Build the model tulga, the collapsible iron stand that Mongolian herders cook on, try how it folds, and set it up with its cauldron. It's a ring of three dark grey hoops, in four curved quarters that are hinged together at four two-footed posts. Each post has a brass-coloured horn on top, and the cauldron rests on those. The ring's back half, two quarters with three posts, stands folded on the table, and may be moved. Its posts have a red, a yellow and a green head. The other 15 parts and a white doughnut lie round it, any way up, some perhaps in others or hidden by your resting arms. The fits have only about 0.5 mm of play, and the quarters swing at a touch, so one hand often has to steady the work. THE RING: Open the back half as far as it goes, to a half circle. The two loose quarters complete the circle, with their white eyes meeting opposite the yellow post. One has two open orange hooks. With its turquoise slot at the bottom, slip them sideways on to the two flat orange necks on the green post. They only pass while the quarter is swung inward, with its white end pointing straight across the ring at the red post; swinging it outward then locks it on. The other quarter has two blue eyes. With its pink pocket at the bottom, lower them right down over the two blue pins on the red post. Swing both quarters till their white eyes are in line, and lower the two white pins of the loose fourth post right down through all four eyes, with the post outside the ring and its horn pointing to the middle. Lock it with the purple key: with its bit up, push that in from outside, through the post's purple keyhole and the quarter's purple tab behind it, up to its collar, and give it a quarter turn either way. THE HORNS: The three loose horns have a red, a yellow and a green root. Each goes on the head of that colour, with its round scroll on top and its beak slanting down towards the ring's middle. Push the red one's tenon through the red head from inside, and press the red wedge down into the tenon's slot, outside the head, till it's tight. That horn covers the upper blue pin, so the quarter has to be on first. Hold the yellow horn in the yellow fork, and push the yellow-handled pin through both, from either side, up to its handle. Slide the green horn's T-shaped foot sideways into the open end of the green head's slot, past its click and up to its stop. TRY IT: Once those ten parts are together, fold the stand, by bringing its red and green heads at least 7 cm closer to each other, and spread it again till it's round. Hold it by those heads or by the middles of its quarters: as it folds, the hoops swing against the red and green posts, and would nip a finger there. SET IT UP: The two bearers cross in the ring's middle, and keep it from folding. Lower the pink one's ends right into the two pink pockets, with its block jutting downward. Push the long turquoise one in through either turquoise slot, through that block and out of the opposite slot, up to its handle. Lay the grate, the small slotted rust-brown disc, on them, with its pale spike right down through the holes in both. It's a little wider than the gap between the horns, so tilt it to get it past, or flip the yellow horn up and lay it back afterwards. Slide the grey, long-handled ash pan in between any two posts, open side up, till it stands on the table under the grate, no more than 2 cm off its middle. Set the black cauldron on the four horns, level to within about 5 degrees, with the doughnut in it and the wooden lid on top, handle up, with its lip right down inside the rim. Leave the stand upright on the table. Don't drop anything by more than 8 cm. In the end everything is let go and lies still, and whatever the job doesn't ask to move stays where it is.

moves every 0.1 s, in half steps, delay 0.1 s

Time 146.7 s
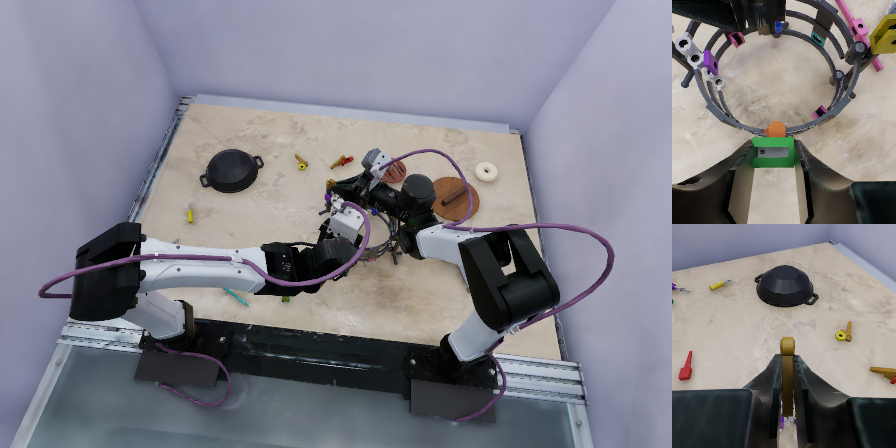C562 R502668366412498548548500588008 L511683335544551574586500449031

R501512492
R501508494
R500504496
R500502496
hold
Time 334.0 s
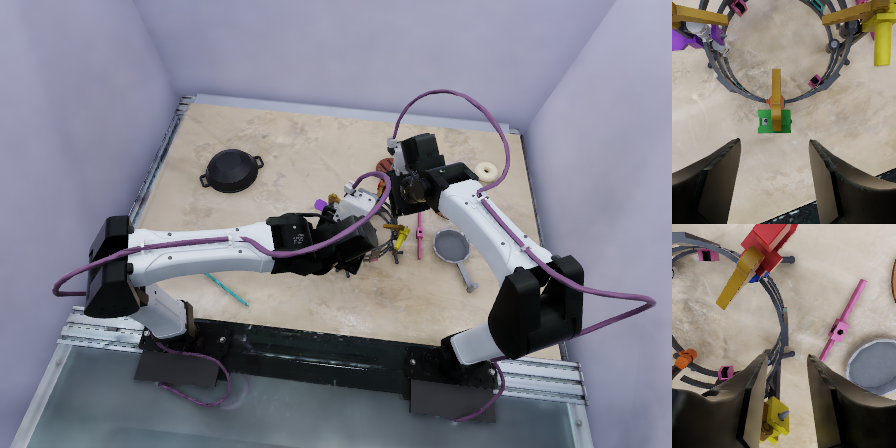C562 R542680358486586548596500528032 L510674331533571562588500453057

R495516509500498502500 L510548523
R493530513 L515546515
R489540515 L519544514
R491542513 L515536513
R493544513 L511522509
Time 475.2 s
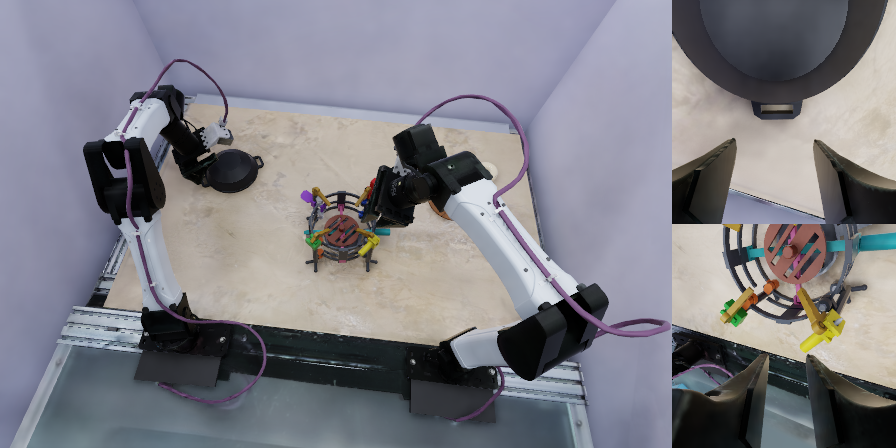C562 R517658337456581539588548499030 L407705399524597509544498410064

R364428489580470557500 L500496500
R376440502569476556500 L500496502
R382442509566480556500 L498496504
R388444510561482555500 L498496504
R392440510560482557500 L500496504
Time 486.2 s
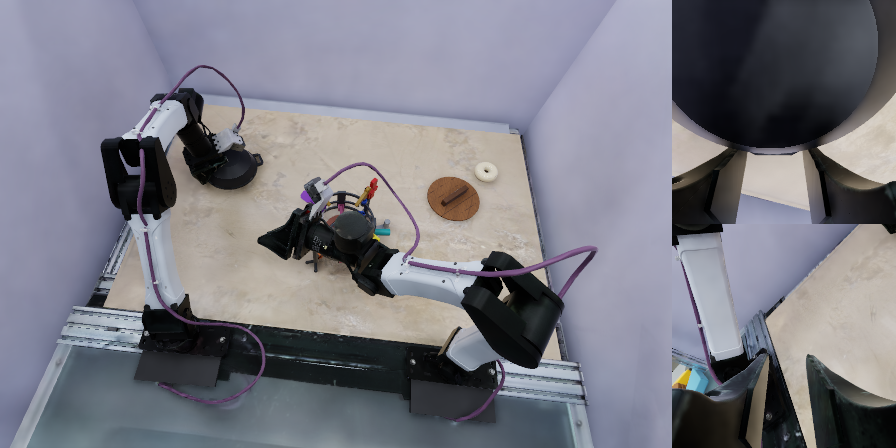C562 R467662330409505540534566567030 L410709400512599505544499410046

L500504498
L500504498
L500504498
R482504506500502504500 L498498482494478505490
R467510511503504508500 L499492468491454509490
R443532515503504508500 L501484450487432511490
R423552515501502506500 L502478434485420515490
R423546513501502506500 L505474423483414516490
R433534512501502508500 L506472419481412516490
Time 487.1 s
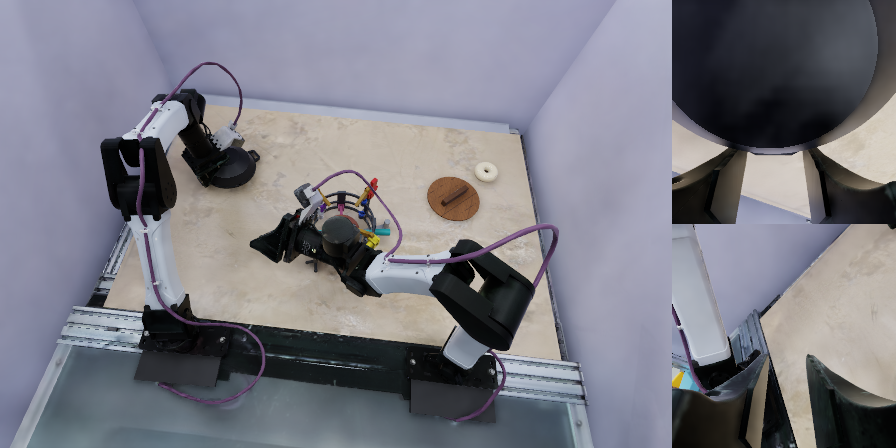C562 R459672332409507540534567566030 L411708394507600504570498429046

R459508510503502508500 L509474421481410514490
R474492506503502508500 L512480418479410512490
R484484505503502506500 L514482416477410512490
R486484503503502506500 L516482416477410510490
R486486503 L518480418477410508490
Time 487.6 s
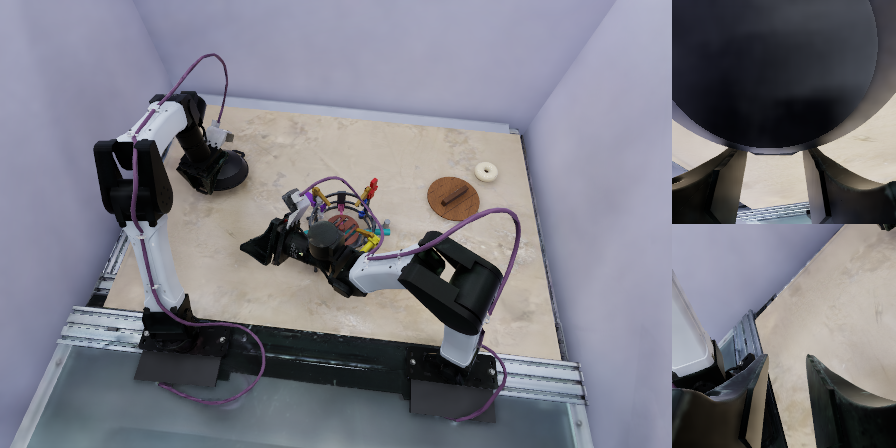C562 R455675332409506541534567566030 L415703383504600497596496471046

R488490501 L521478420475410508490
R490492501 L523476422474410504490
R494500501 L527476423472412503490
R498506502 L529476421470412499490
R498506502 L531474421470412497490
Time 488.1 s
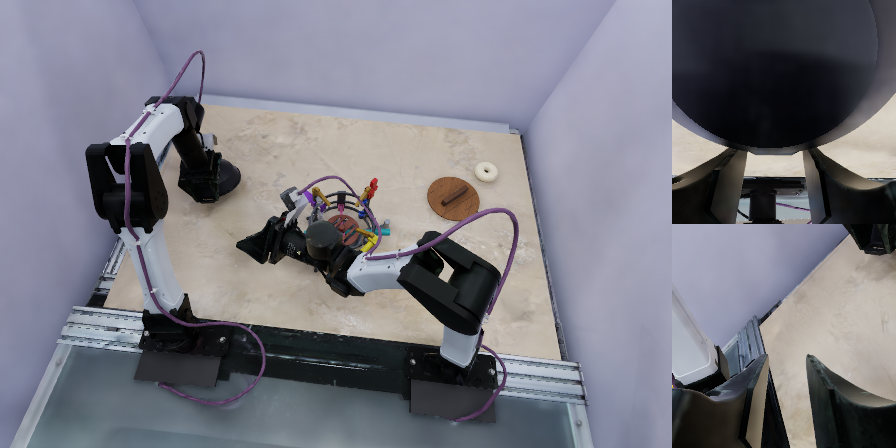C562 R453673333409503541533567566030 L421699372507599489598495519046

L531472423467412493490
L533468423465412491490
L535464426465414487490
L539464428462416483490
L542460430462418477490
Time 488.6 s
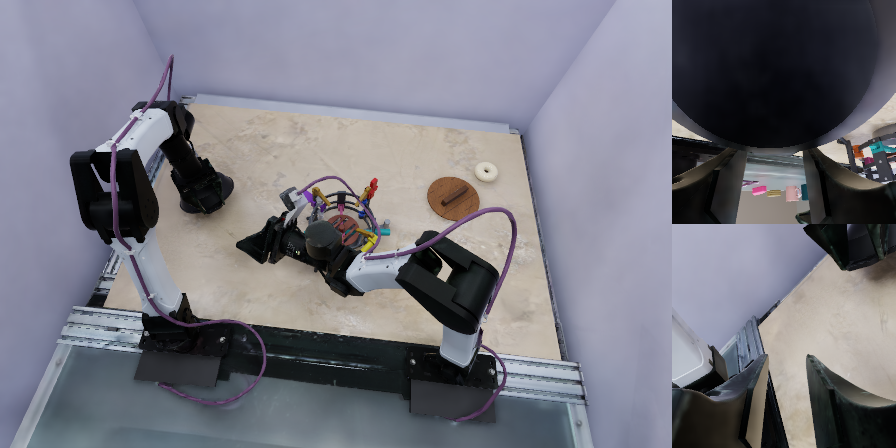C562 R453673333409503541533567566030 L426694363520597483580494559046

L544456434459420472490
L544452438461424466490
L547448439460428460490
L549446443461432451490
L551442449463436445490
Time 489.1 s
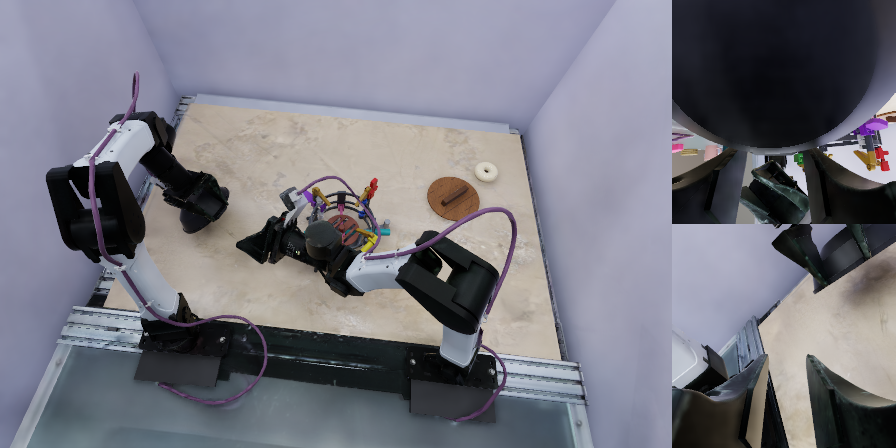C562 R453673333409503541533567566030 L434685354548587484543493590046

L550442455468440437490
L551440461470444433490
L547442467475450426490
L544442476481454423490
L541450482486460419490
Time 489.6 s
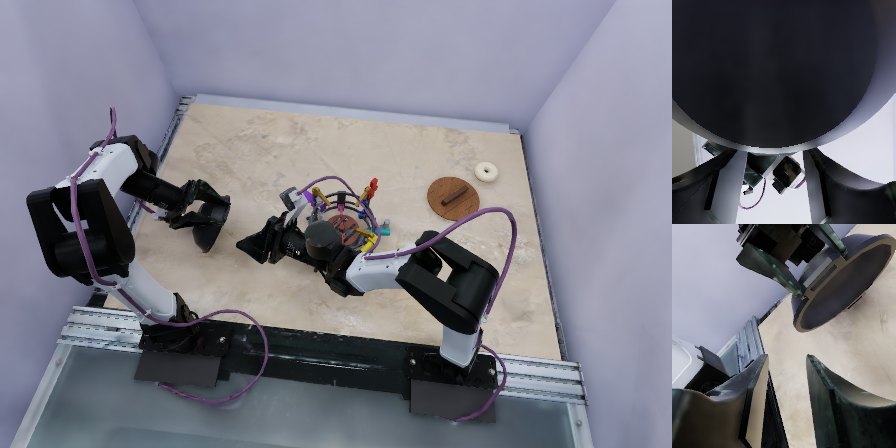C562 R453673333409503541533567566030 L442676347578562496510494599046

L535456487490462419490
L529472489490472433490
L523484490489478445490
L514490497488484463490
L508496499489488473490
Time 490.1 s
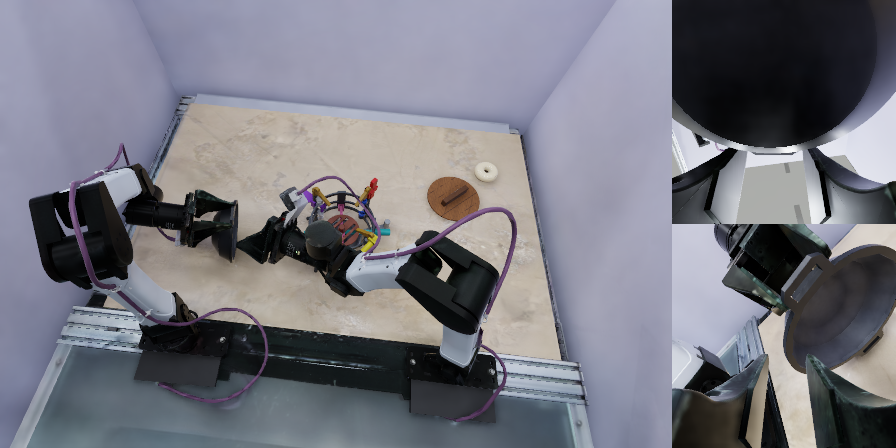C562 R453673333409503541533567566030 L447672343594533506494498600046

L502496502490492483490
L502498500491494487490
L502500498489496487490
L502502498487496489490
L502502496487496489490
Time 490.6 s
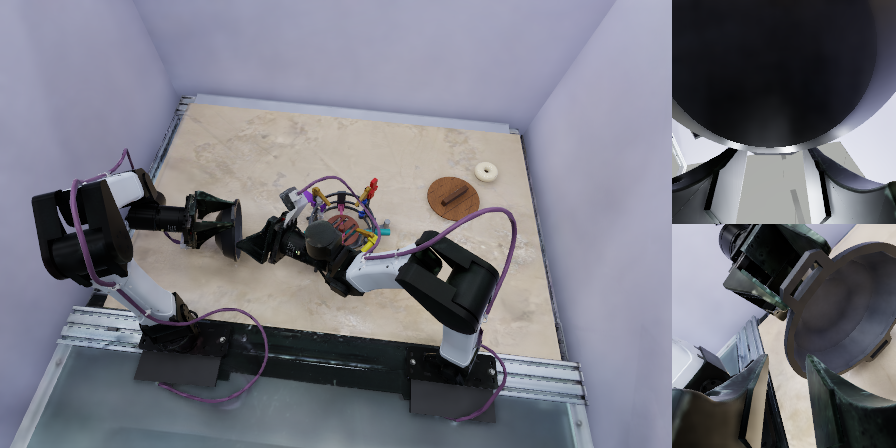C562 R453673333409504541533567566030 L447672344596528508492497600046

L502498496489498493490
L500496496491498495490
L500494498494498499490
hold
hold
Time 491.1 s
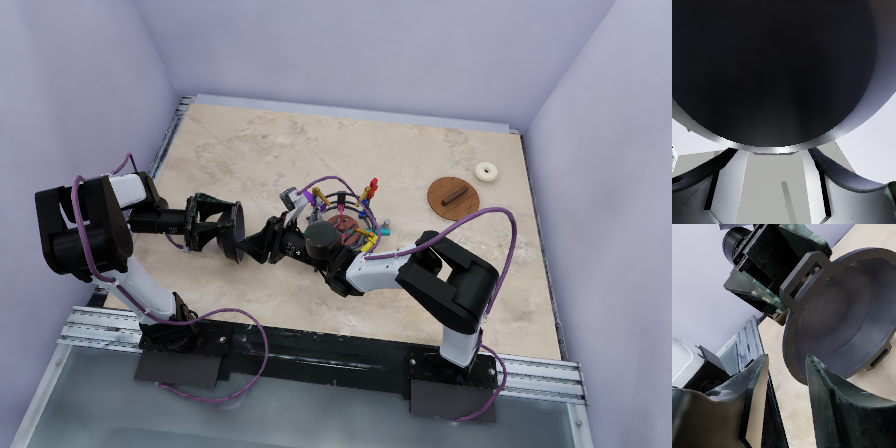C562 R453674333409504541533567566030 L448672344596525509491501600046

hold
R486504501498498500500
R472508505496496498500
R464512505496494498500
R472516501494494499500
R477520494496496496500
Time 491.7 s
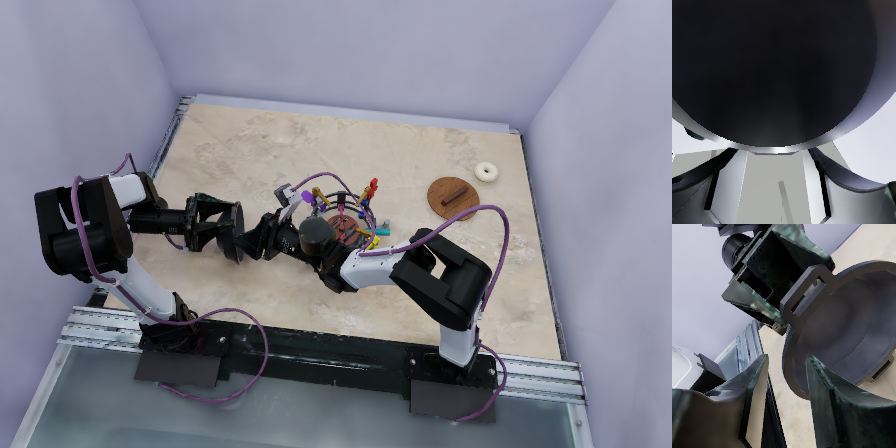C562 R449673335409504541532568566030 L448672344596525509490503599046

R481516494496496498500
R477512494
R478510498
R480512500
R480512500
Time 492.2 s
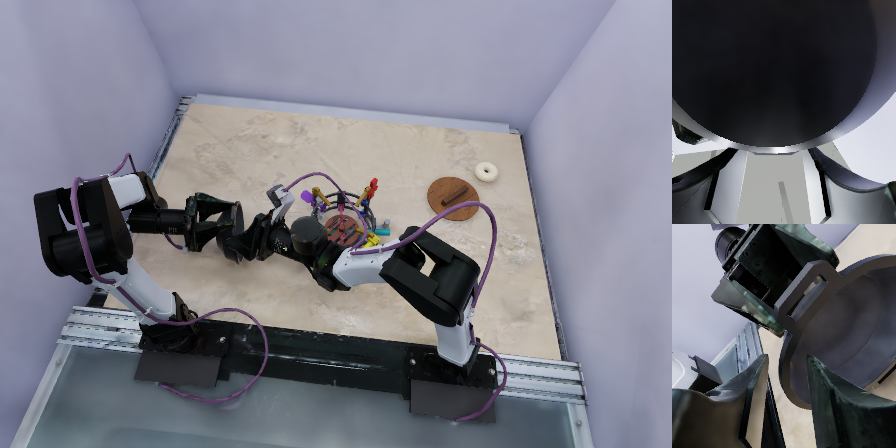C562 R446675335408505539532568566030 L448671344596526509490503599046

R486510497
R492508497
R496508496
R498506498
R498506498
R498506498
R498504498
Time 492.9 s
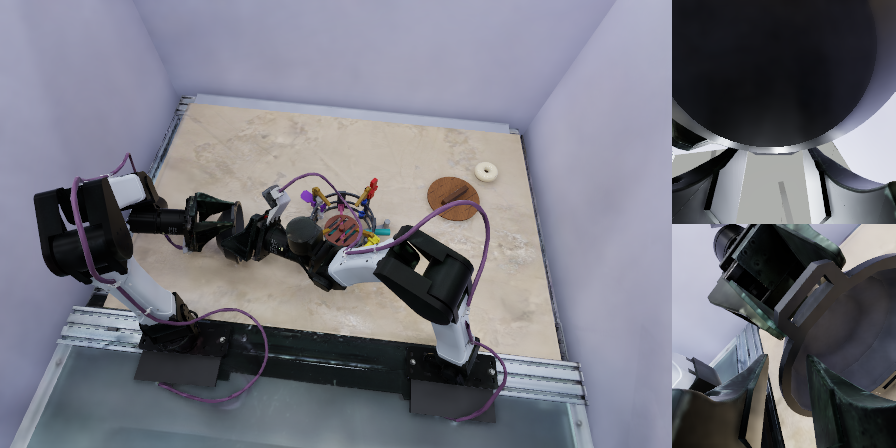C562 R444676335408505539531568566030 L448671344596526509490503599046

hold
hold
hold
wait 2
R500500500500500500476
R500500500500500500476
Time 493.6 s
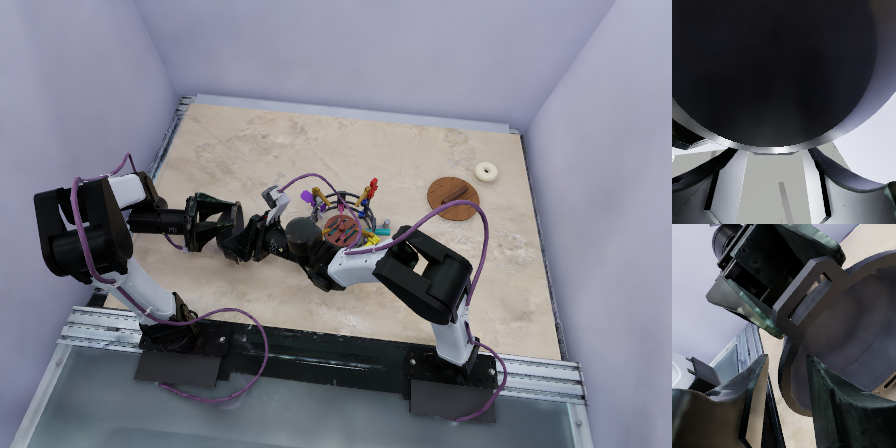C562 R444677334408505539531569565024 L448672344596526509490503599046

R500500500500500500483
hold
hold
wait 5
R500500500502500498490 L500500500500500500521
R500500500502500498490 L500500500500500500521
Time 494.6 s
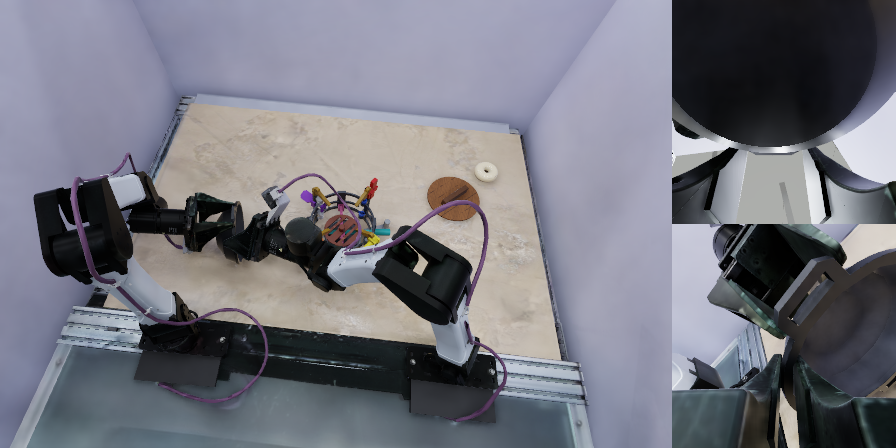C562 R444676334408505539531570565010 L448672344596526509490502600046

R500500502502500498491 L498500498500500500521
R500492500
R500492500 L494498497
R500492500 L491496495
R500492502 L487494495
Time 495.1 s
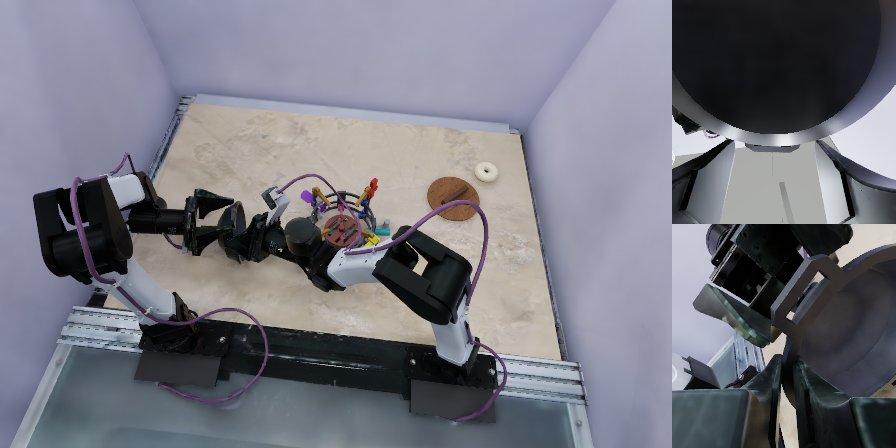C562 R444678334408507539533569565009 L447671344596526510489502599067

R500492500 L486494495
R500494500 L486494495498504500500
R500498498500500502492 L484494498
R512486499498500498492 L480492498500506500500
R524474500495500494492 L474488496502508502500
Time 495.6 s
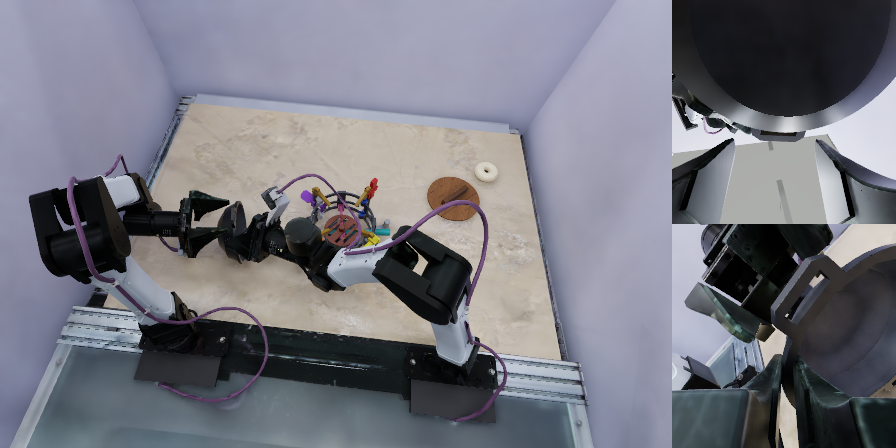C562 R444678334408507539533568565009 L445671342596525510489503599067

R538454500495500486492 L463486495506508503500
R550434497494502480492 L459488494511506509500
R544436498497502486492 L469490493507506507500
R532450503499502494492 L485488491500506502500
R518478504 L497486492494508499500
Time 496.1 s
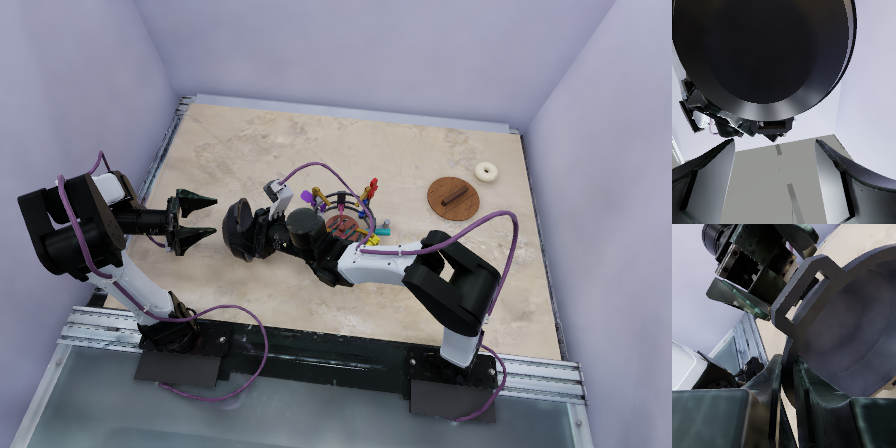C562 R449669333409514539538567564009 L438671342595529512489495599067

R511500505 L499486494492506497500
R509494505 L500484496492506497500
R507486505 L500484498492504497500
R507484505 L500484498490504497500
R504482504 L502486496487502495500
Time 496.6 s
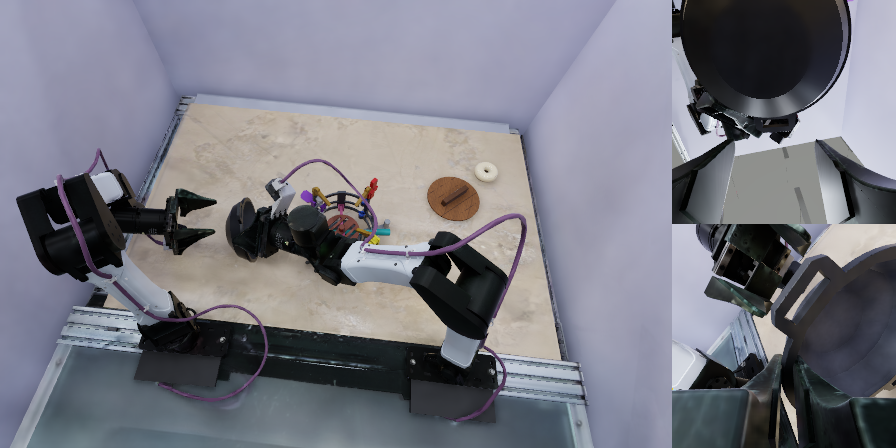C562 R450671334410518539540567563009 L438671342595530511491492599067

R502482500 L503486494485502493500
R500482498 L505484491485500491500
R500484498 L505484491487500491500
R500488498 L505482491487500493500
R500494498 L505482491487500493500
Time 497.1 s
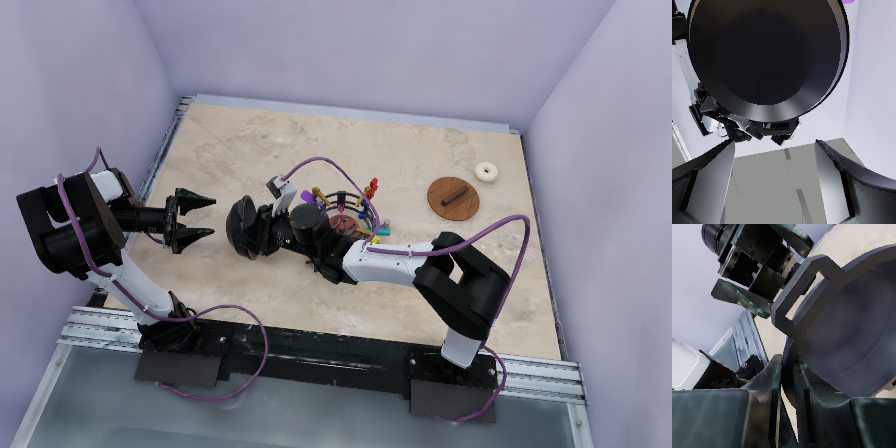C562 R450670334409516539539567563009 L438671343595531510492492599067

L505482491485500493500
L503482492485500493500
L503482492485500493500
R508500497497500490492 L499484488502506498500
R518498496494500480492 L492484483518514504500
R532478495495500472492 L482486480540524514500
R540456496497500468492 L474488478554530523500
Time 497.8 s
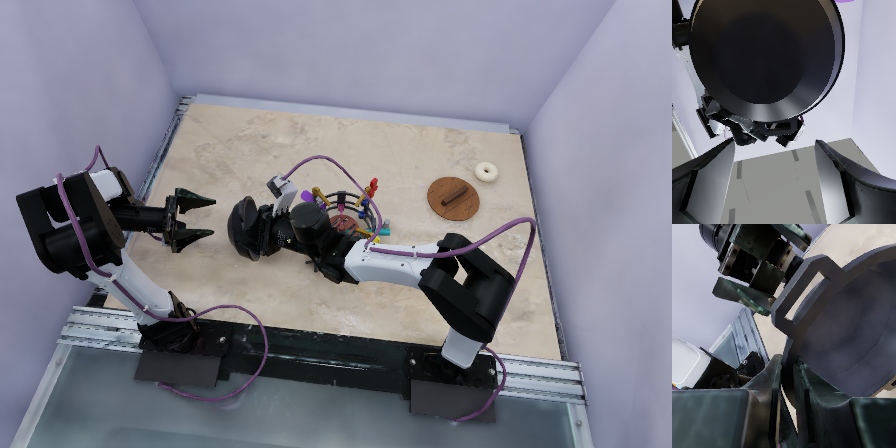C562 R452668333410521539542566562009 L437671342594533509497482598067

R548442498501498466492 L462488475560538537500
R554446497500496460492 L455488472561544547500
R560462496500494454492 L449484469556550557500
R564480492497492448492 L447484467550554564500
R567496490497490444492 L443486469546556566500
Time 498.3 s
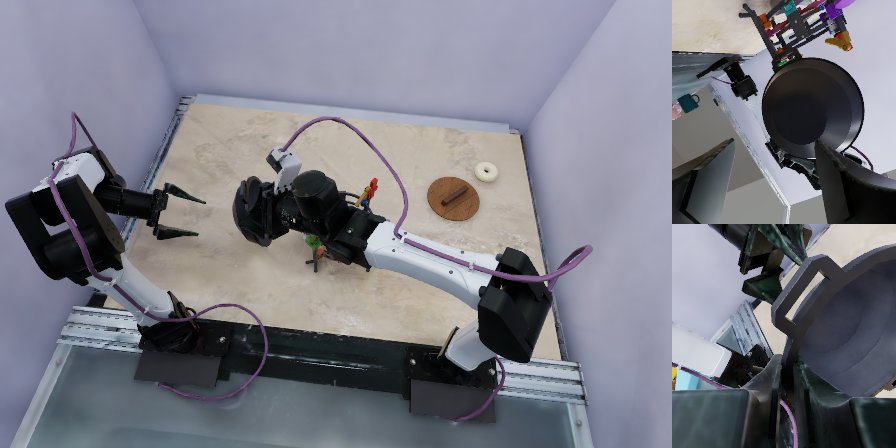C562 R459648334413531539550557565009 L427671342581558506530449580067

R569502488496486440492 L441490471544558566500
R571504487498484438492 L439492474549558568500
R573506487498482438492 L440494480553558569500
R573518489500480434492 L436494484557556573500
R573540491499478428492 L427494497561556577500
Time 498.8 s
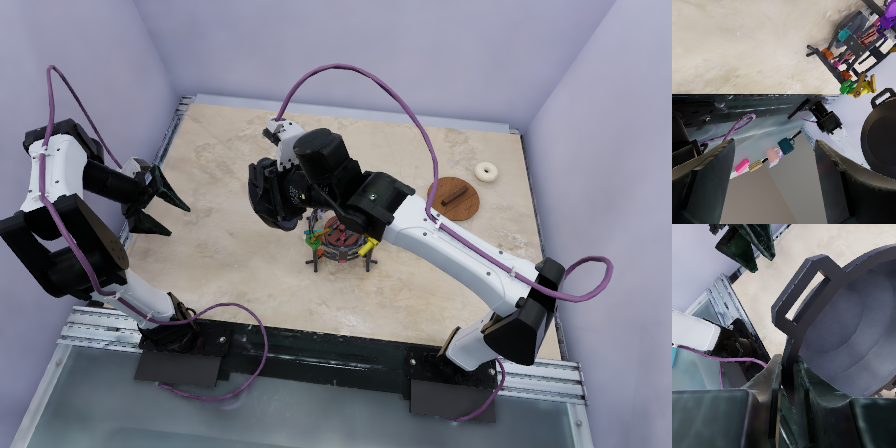C562 R469634333420547537557540572009 L417669338555583505572450549067

R576560493499474420492 L419496514566554582500
R580570495500472416492 L411498532570552586500
R586570498508468411492 L410502549570546586500
R593564501516464410492 L409504563570540582500
R595568511527458407492 L420508568561530569500
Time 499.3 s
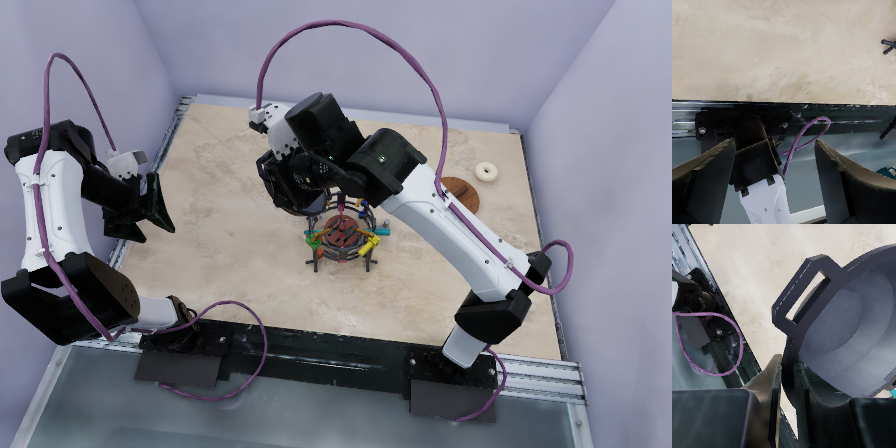C562 R479632334435569531554513583009 L411665330524596515596474513067

R596574517535452406492 L429506575556522557500
R590592520540448410492 L441504580548514542500
R582602522542448416492 L453502581541508528500
R574618515539450426492 L460498584538504523500
R569608510539454440492 L462498584536504519500
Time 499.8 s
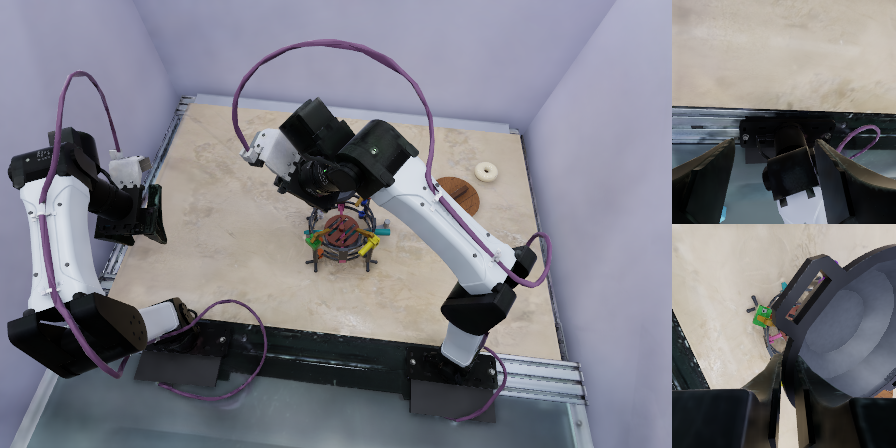C562 R492642337458584534531477592009 L407666328511597521599488503067

R561592510536460460492 L464498584538502519500
R552586515535468471492 L464498584538502519500
R533588513526478479492 L464498584538502519500
R521594512516486482492 L464498584536502517500
R513592509506492483492 L465496582536502517500
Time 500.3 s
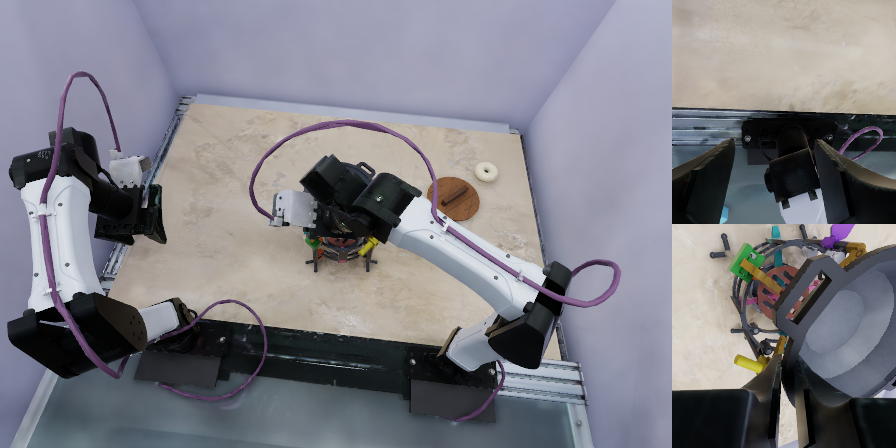C562 R504660336468586540505459591009 L406667329510597522599489502067

R514590503502496484492 L467492577536502517500
R514564501501498486492 L471492573534502515500
R514540501501500488492 L474490565529500513500
R512520503501500490492 L477488558527500510500
R512516501501500490492 L481488550523500508500
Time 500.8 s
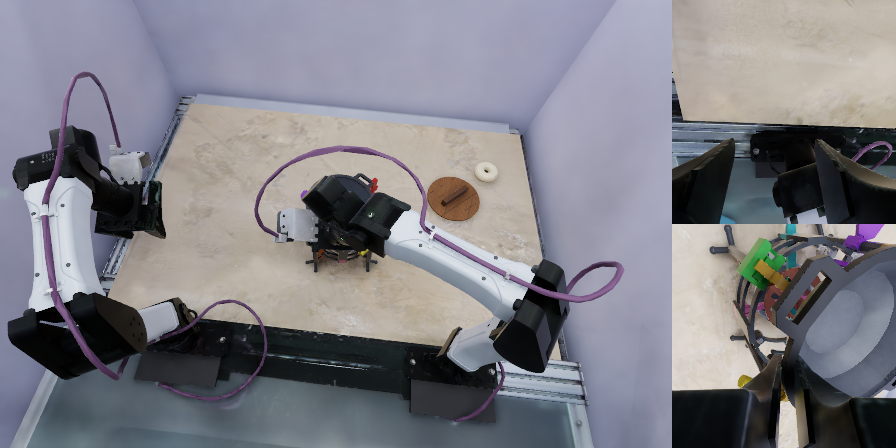C562 R504670336469586540501458591009 L404667333507596529600493500067

R516518499501500488492 L484490542519500506500
R516520497501500488492 L487492533514500505500
R516520499499502488492 L490494525510500503500
R514518497499500490492 L493494515506500501500
R508512497499500492492 L497496508
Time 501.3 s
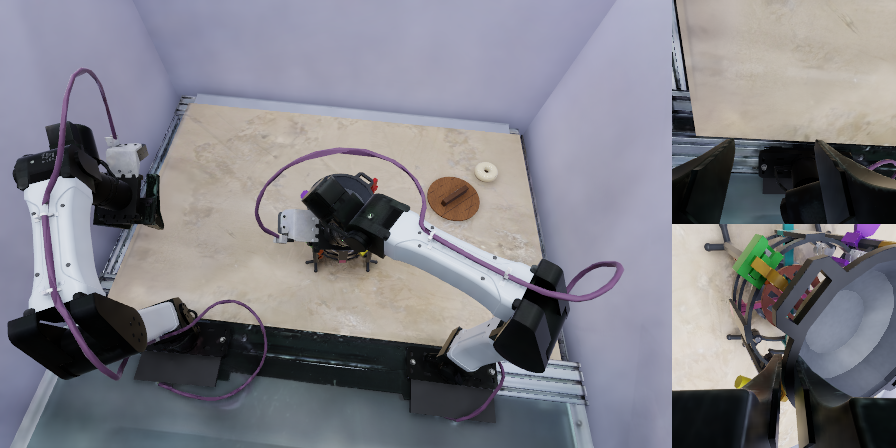C562 R505671336471586542501457590009 L402666338504593536600496500067

R506512495497500494492 L500498504
R504510496
R501508494
R501508494
R501508494
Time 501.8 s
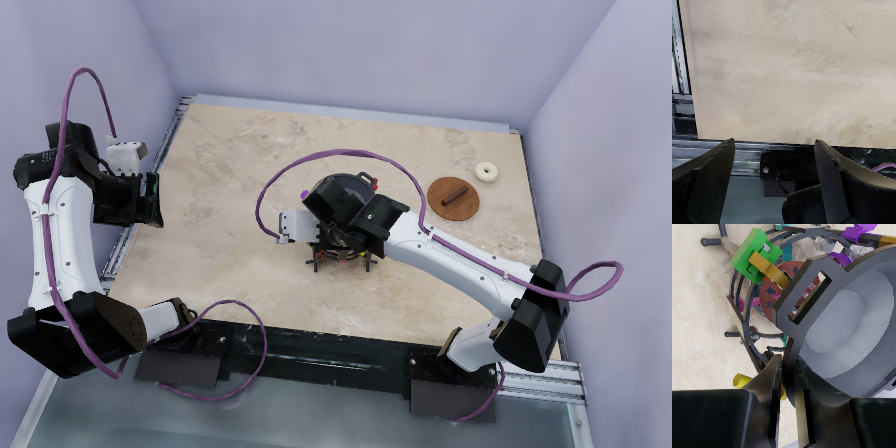C562 R506672336472587542500456590009 L402667339504593536600496499067

R502508496 L502496500
R500506498 L502496500
R500506498 L502496500
R498504500
hold
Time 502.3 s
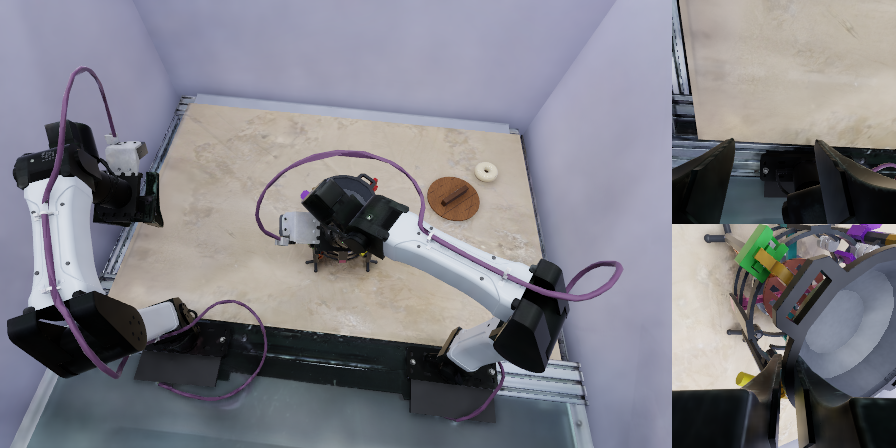C562 R506672336473587541499457590009 L402666339504593536600496499067

hold
hold
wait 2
R498504500498502504492
R496510498499504506492
R496514498497506508492
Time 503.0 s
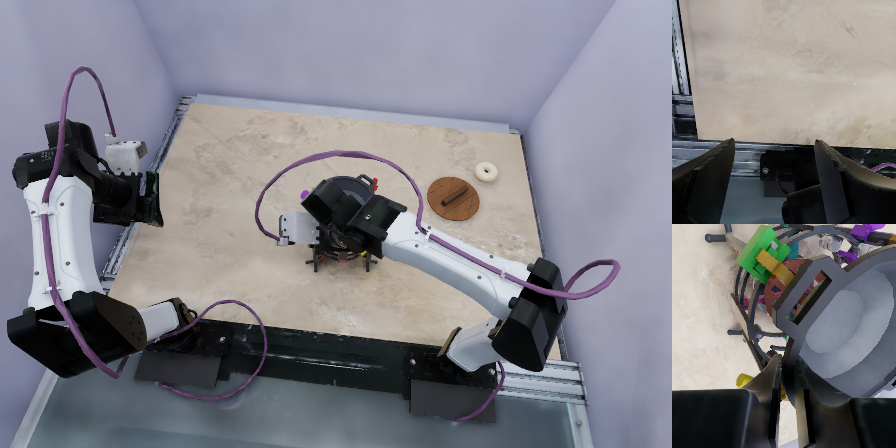C562 R506673336474588540499458591009 L402666339504593536600496499067

R494518501497510510492
R490508505499508512492
R489502507501508512492
R489496509503506510492
R491494509503506510492
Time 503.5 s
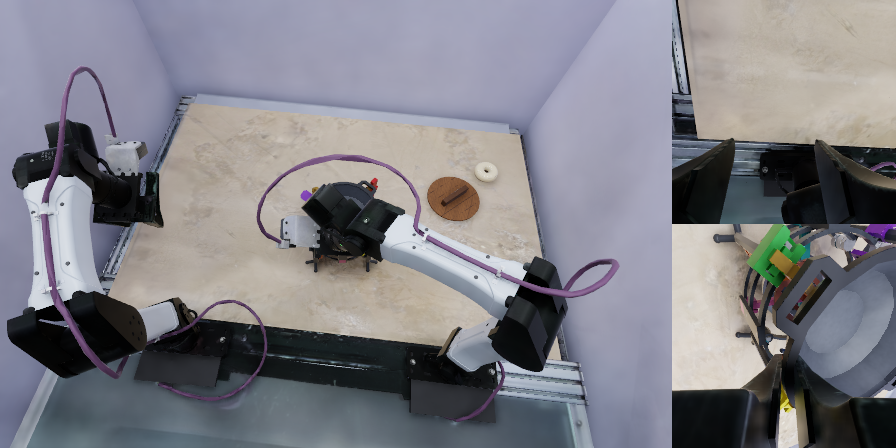C562 R507676335474588539501460592009 L402666339504593536600496499067

R493496509503504508492
R493496507503504508492
R495496507503504506492
R496496504
R498494504
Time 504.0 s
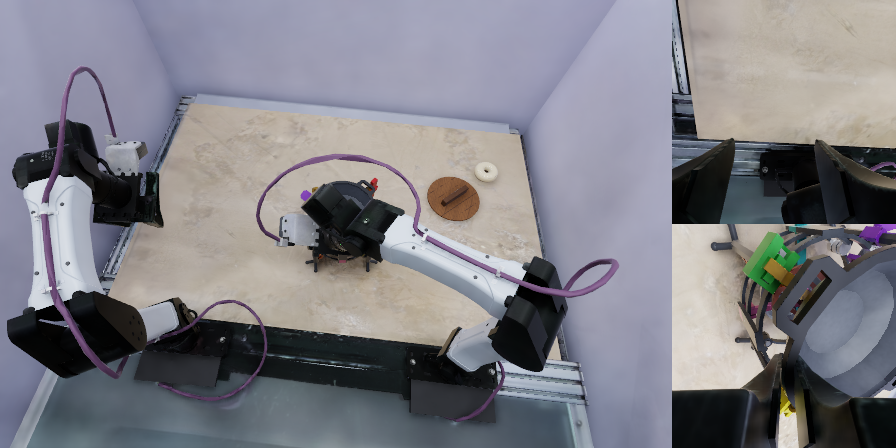C562 R505676335472587540504459591009 L402666339504593536600496499067

R500496502
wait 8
R504496502
R507496505502500498492
R507496505
R507496505
R507496505
R507496505
R504496504
R504496504
R502496502
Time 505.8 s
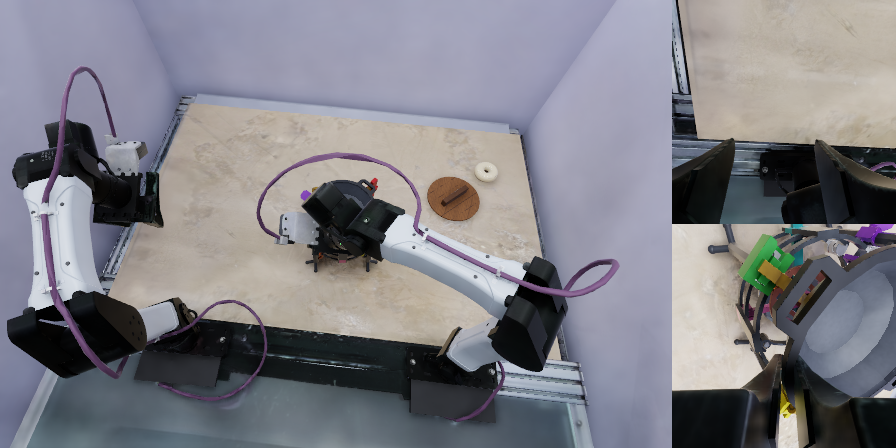C562 R506676336472587541505459591009 L402666339504593536600496499067

R502496502
R502496502
R502496502
hold
hold
hold
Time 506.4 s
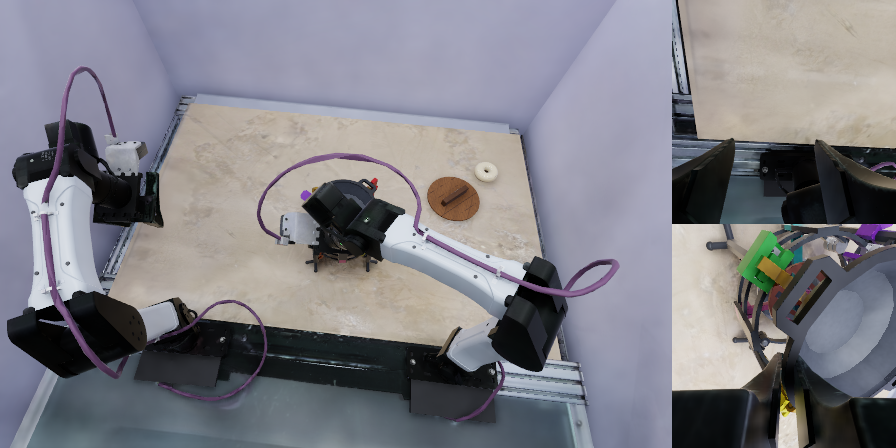C562 R506676336473587541504459591009 L402666339504593536600496499067

R498496500
R498496500
R496500500
R496502500500502502492
R496506500
R496510500
R496510500
R496510500
R496510500
R496510500
R496510500
R498510500
R500510498
R502508498
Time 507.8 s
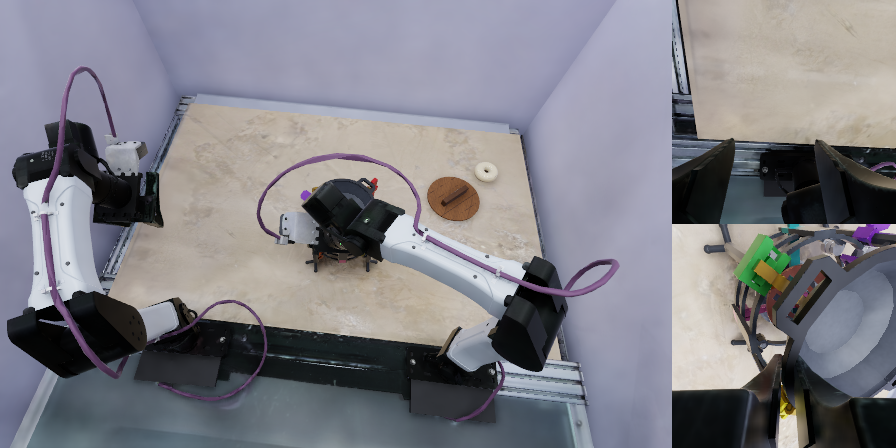C562 R506676337472587542504458591009 L402666339504593536600496499067

R502506498
R500504498
hold
hold
hold
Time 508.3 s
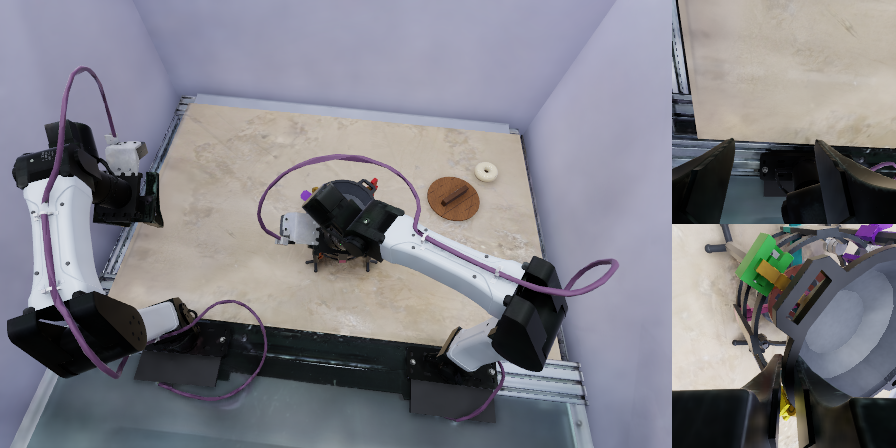C562 R506677336472587541505458591009 L402666339504593536600496499067

hold
R500504498500500500540
R500504498500500500540
R502504498498500500537
R505508493496500498505
R505500487
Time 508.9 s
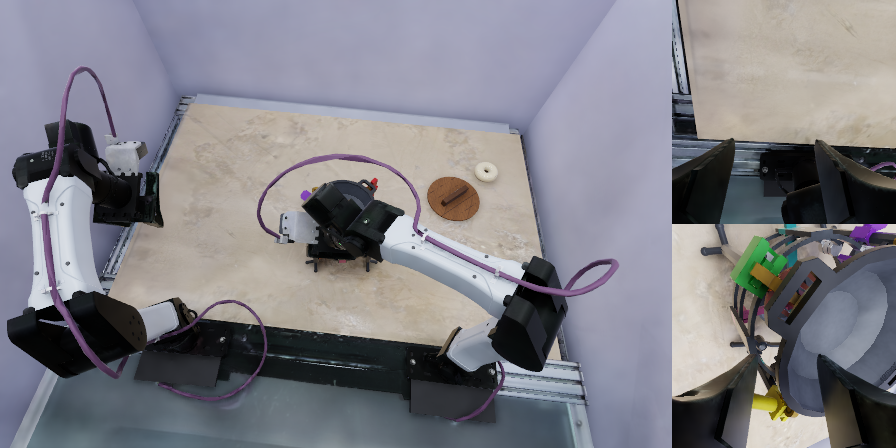C562 R505676337472586543506457590049 L402666339504593536600496499067

R504494482496500496500
R506488477494500497500
R508480475493500495500
R505464467494500497500
R503446464
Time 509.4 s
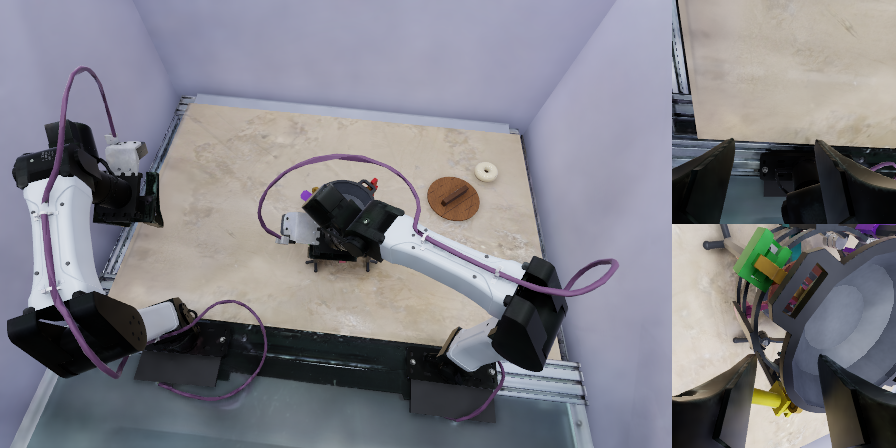C562 R506676336474587542506458591049 L402666339504593536600496499067

R502434460
R504428457496500498500
R502422456
R500422456498500500500
R527446485494512505500
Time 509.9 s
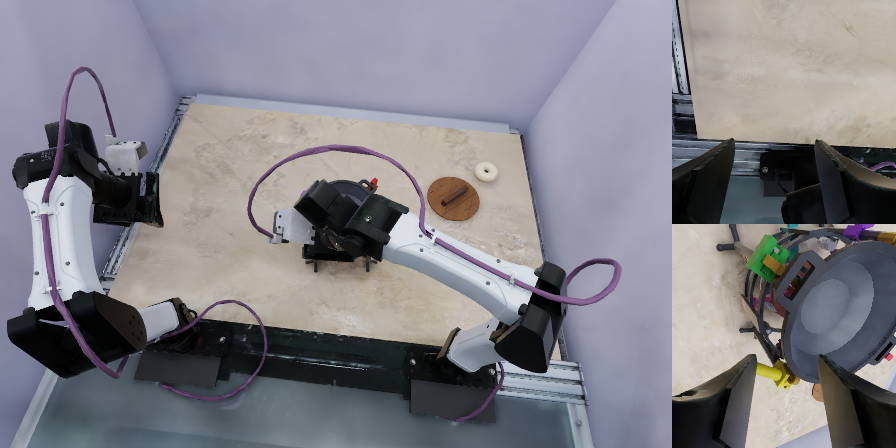C562 R504664331472586542507458590049 L402666339504593536600496499067

R553472513493524509500
R595496551489542511500
R622510575488554517500
R634528582486560517500
R630536584488558521500
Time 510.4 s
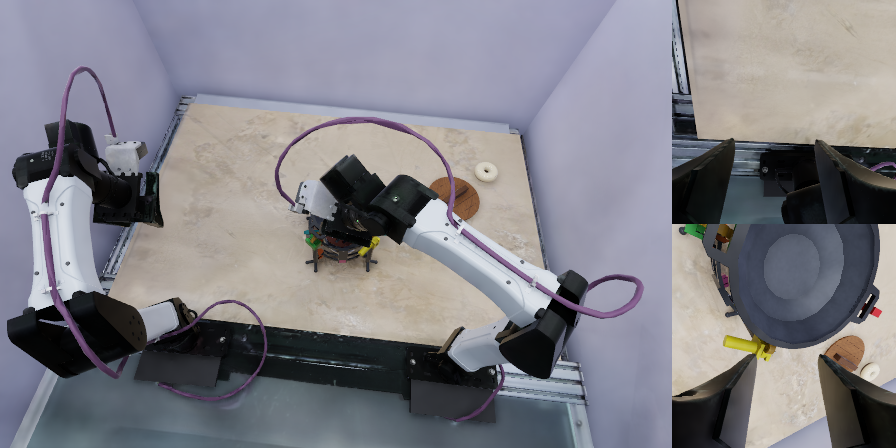C562 R518661340479586547529460587049 L402666339504593536600496499067

R620538585490558523500
R617538588492556527500
R615540592494558527500
R613550594494558527500
R611562594492558525500
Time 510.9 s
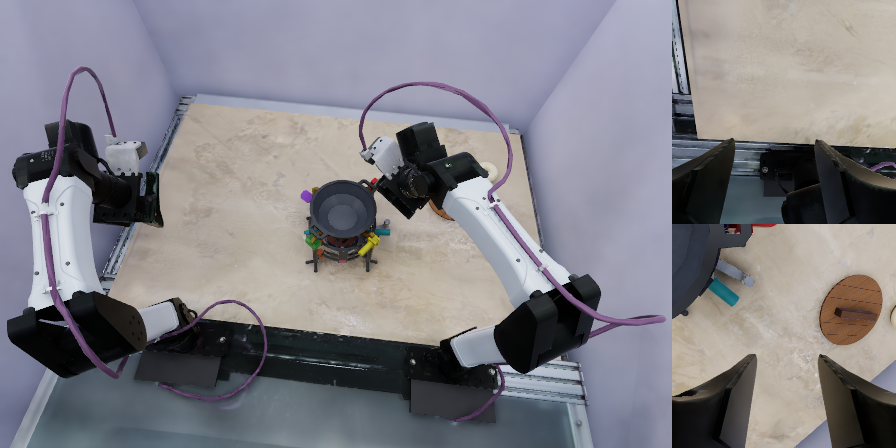C562 R550668361492585552571468563049 L402666339504593536600496499067

R611562596492558527500
R612556598496560526500
R612544606503560528500
R613538608507562528500
R613540608509562527500
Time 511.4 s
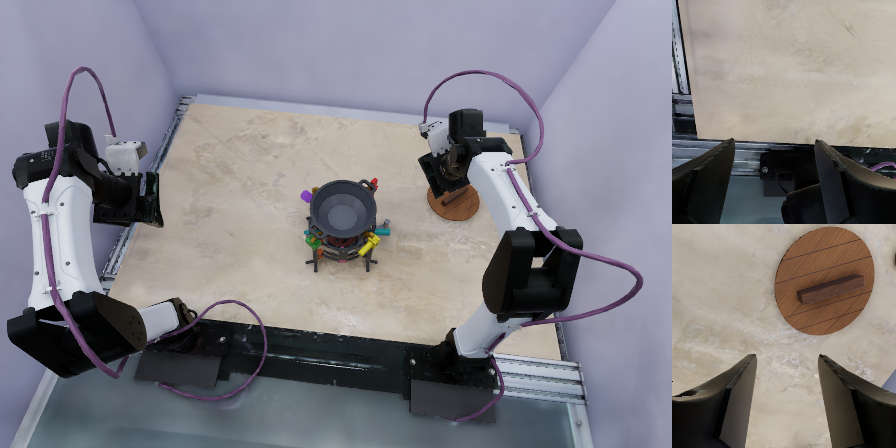C562 R576681377504588548594480528049 L402666339504593536600496499067

R614546604506562526500
R616552602506562526500
R616554598506562524500
R617556595506562524500
R607552586506556522500
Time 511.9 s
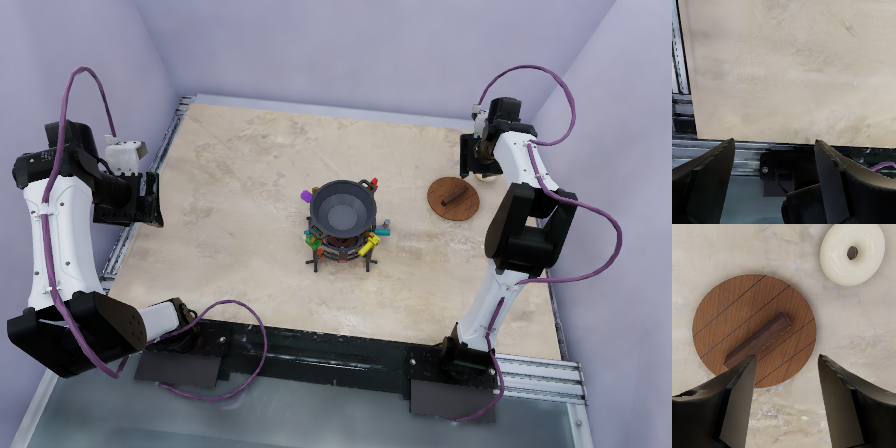C562 R599691395513587547599489491049 L402666339504593536600496499067

R597550575506552520500
R571542552501538516500
R552534537501526512500
R524520516497514508500
R506512501497508506500
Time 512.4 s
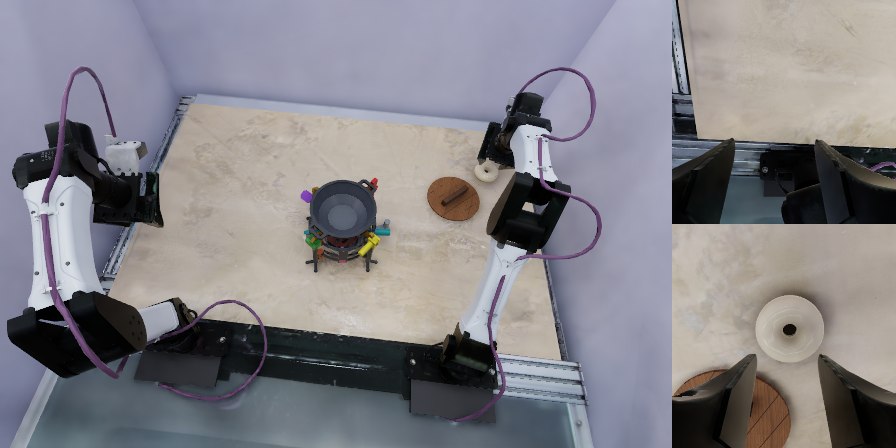C562 R617700410520585548593498464049 L402666339504593536600496499067

R499506492495504507500
R499506492494502505500
R499506492494500505500
R499506492
R499508494
